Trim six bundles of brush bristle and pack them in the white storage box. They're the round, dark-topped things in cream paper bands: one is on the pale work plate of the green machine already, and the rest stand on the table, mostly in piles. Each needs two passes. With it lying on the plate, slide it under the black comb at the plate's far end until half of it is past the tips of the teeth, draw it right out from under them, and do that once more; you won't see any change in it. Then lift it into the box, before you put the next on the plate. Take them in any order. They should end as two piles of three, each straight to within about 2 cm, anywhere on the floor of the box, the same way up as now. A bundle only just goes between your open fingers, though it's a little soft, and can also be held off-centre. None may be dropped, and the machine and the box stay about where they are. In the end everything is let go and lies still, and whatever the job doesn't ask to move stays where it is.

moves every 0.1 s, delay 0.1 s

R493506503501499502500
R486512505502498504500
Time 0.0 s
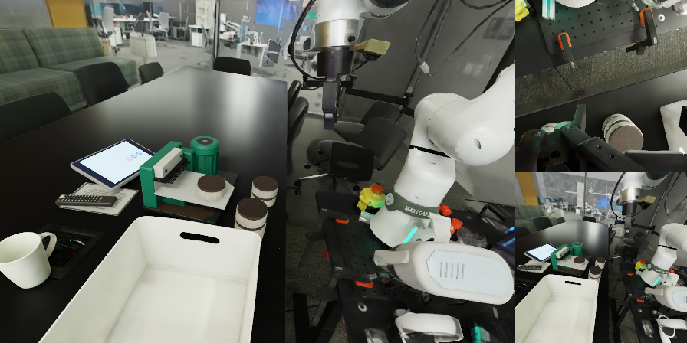C531 R551555390518596480463488408089e653466377

R469527511505497507500
R456539516506495509500
R445550521508494510500
R440556523508493510500
R437559525508493509500
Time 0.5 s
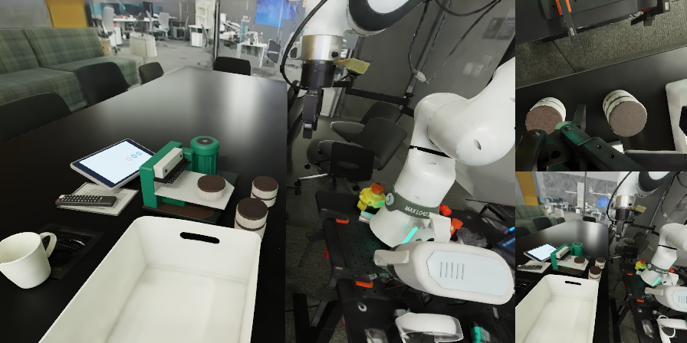C531 R539565395508599486467489406089e646463379

R435559525508493509500
R434559525508494509500
R432559526508494509500
R430558527507494508500
R429558527507494507500
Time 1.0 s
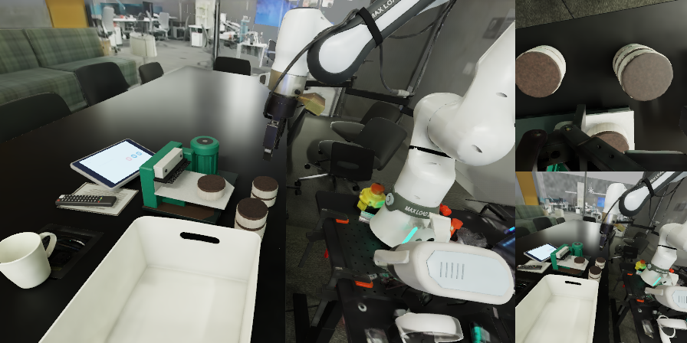C531 R514588404493600496474494404089e615458384

R429557527506494507500
R430556526506495507500
R437550523504496506500
R444543520503497505500
R456531514502497504500
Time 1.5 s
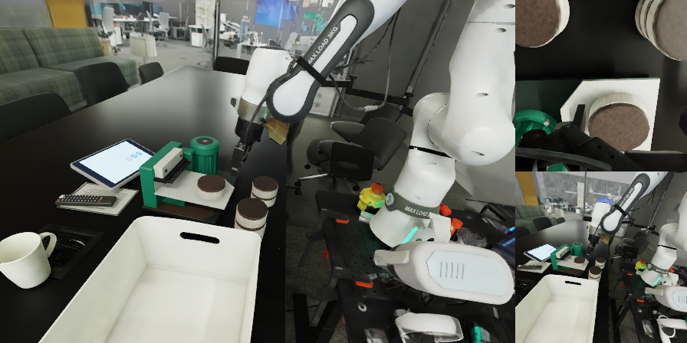C531 R496605411486599502478499402089e588462387

R466520510502498503500
R477510506501498503500
R484503503
R489499501
R492497501
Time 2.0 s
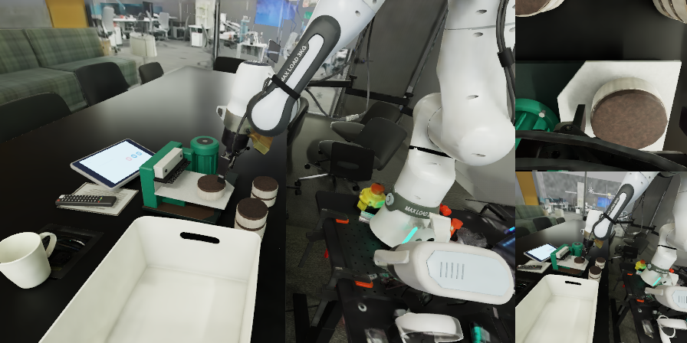C531 R487613414485599504480500402089e575468389

R493497501
R494497501
R495498501
R497499501
R498500501
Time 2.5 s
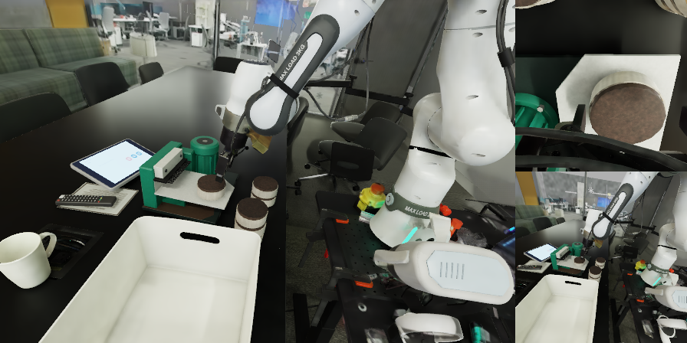C531 R486612414483599503481500402089e575468389

hold
hold
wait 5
R503508498
R506516497
R507526496
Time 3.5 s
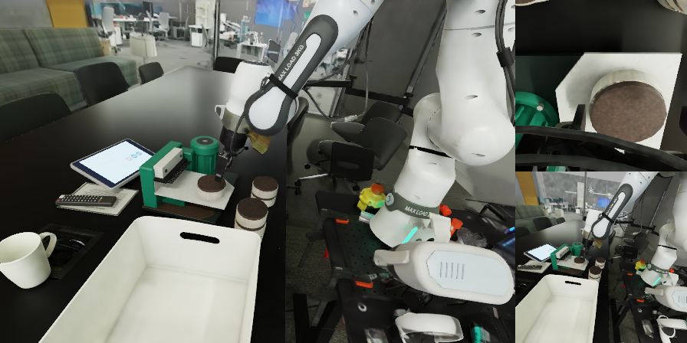C531 R485613414483598503481500402089e574469389

R508534496
R505537498
R502537500
R494528502
R486520504
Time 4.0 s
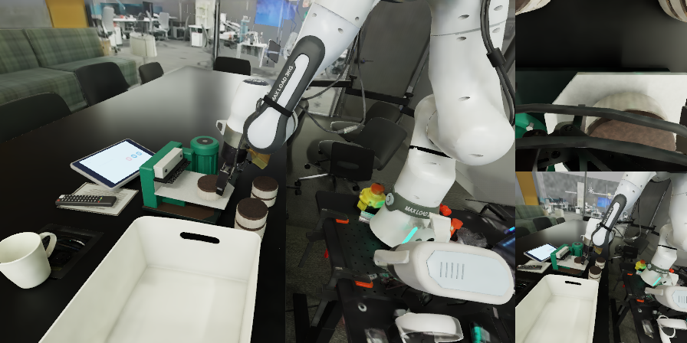C531 R487626413483599503481500402089e566474391

R482511504
R481506503
R487503502
R493502501
R498501500
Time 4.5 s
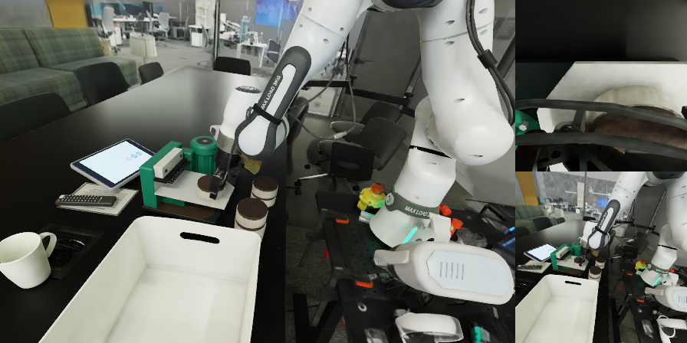C531 R482628414482598504481500402089e562478392

hold
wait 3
R502499499
R502499499
hold
hold
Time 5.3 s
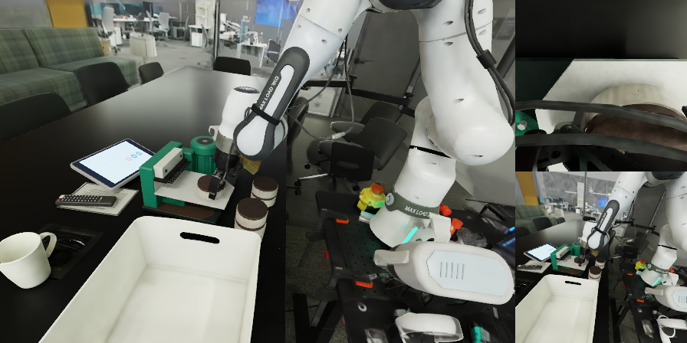C531 R481629414483598503481500402089e561479392

hold
hold
hold
R501499500500499500460
R500499500500499500460
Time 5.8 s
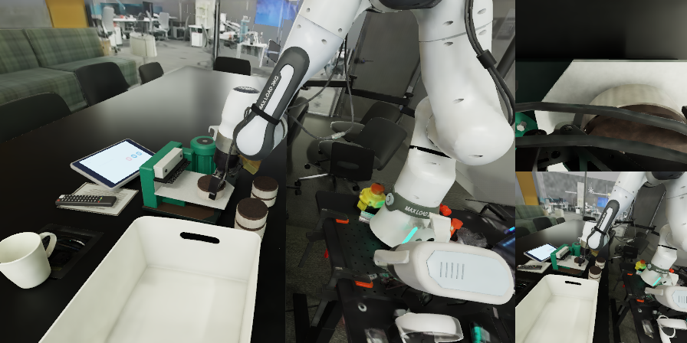C531 R481629414483598503481500402088e561479392

R500499500500499500460
R501500500500500500460
R501500500500500500460
R501500500500500500460
hold
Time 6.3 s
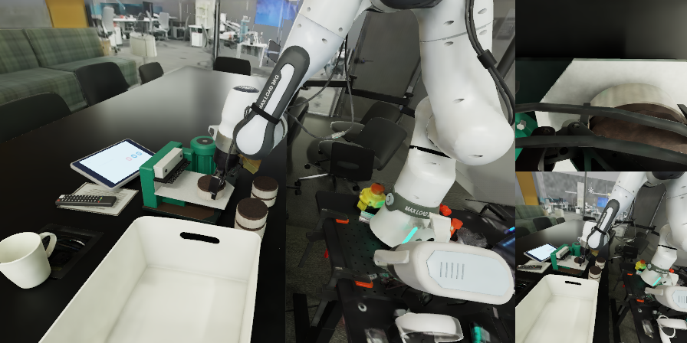C531 R481629414483599503482500402080e561479392

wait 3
R493503503500500499490
R485507505500500498490
R471508510
R458510514500500498490
R448510518
R442511521
R441510521
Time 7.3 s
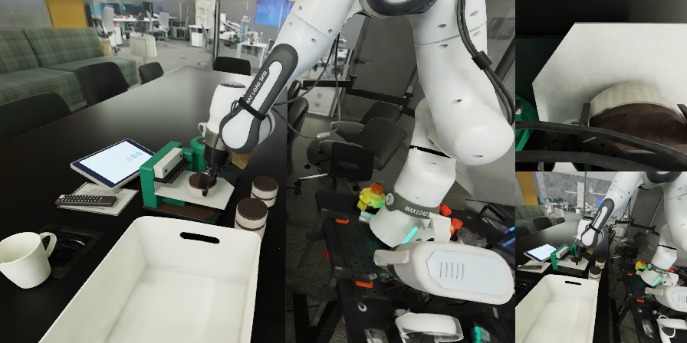C531 R472628417485599501481499402080e558482393

R442510521
R451509517502499501490
R461507513503500502490
R472506509
R480505506
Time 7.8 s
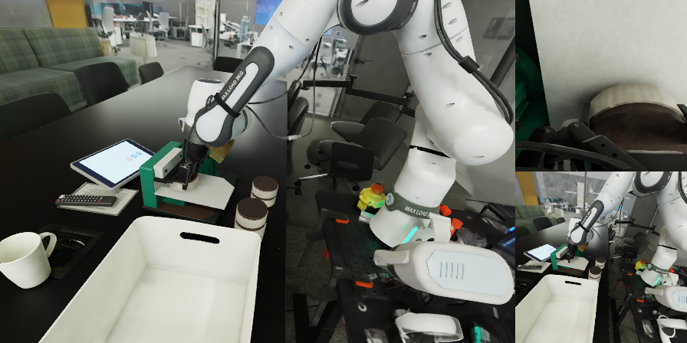C531 R456628422484599502482498402080e552489395

R499505502
R516505499
R535504495
R553504492
R567504489
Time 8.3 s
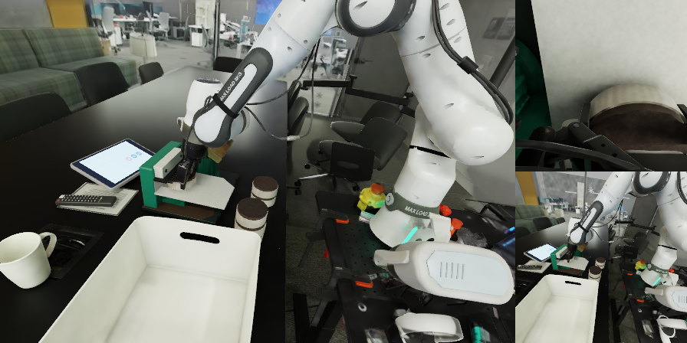C531 R457629422483598502482499402080e552489395

R574504486
R566505486500499497490
R556506487499499496490
R528507493499499497490
R502509498
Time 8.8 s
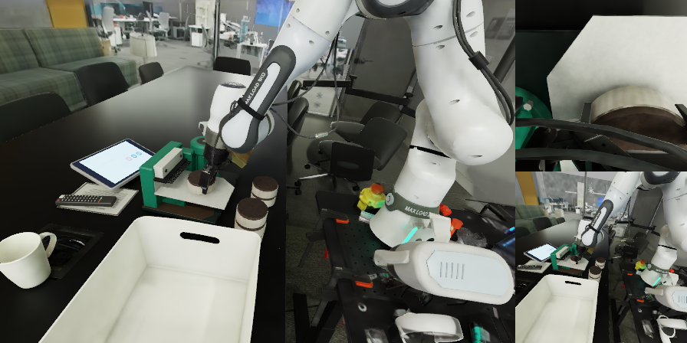C531 R475629420485599503482500402078e558482394

R476509502
R458509506
R441509509
R432509511
R442507510502501501490
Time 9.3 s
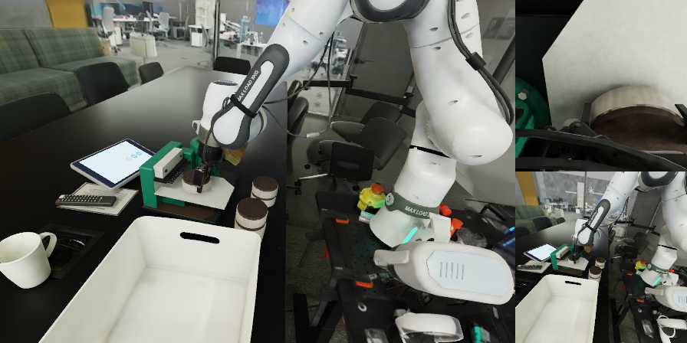C531 R467628421485599501483498402078e556485395

R454506509503501502490
R470506507503501502490
R479505505
R499504501
R516504497
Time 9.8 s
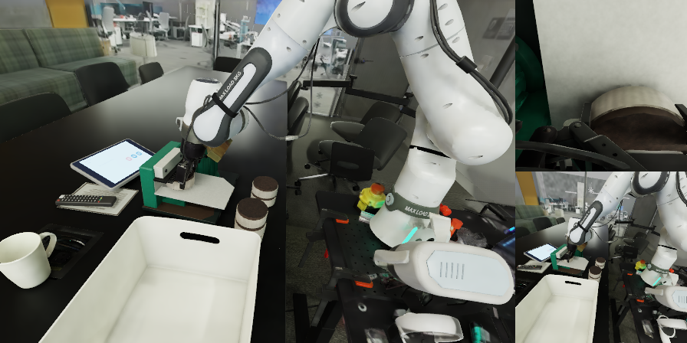C531 R455629423483598501483498401078e551490396

R535504494
R553503491
R566503488
R573503485
R565502486
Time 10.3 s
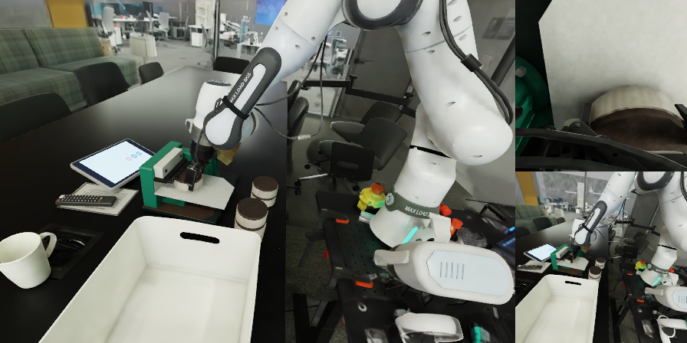C531 R464629422482598503482500402078e554486395

R554500487
R539495490
R527490493
R517487495
R509485497
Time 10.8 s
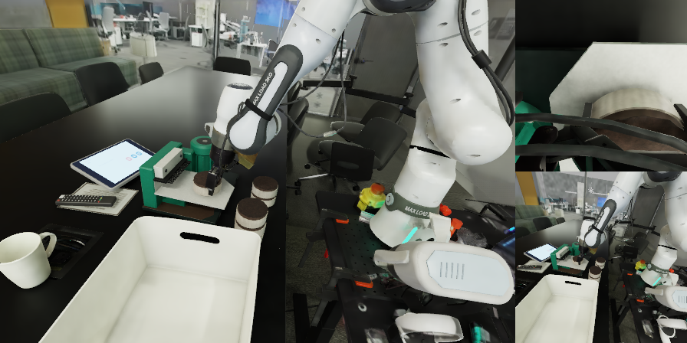C531 R479628419485599503482500402077e561480394

R504487498
R502490499
R501493499
R501494499
R500495499
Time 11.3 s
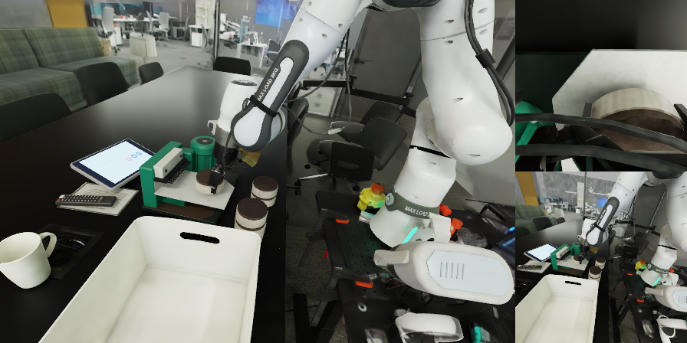C531 R481626418484599503482500402077e563477393

R500496500
R499498500
hold
hold
hold
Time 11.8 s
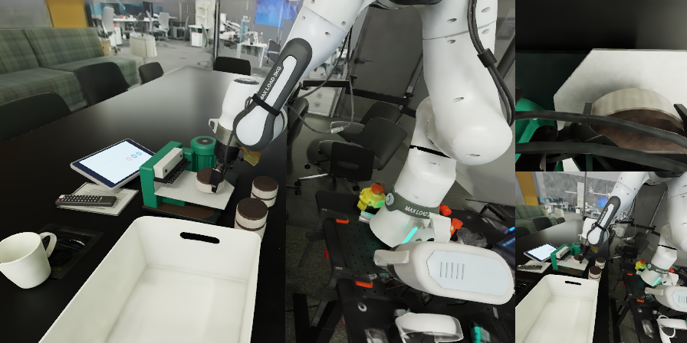C531 R481625418483599503482500402077e564476393

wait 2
R499496497
R499490494
R497482479
R497475464
R497467444499500499490
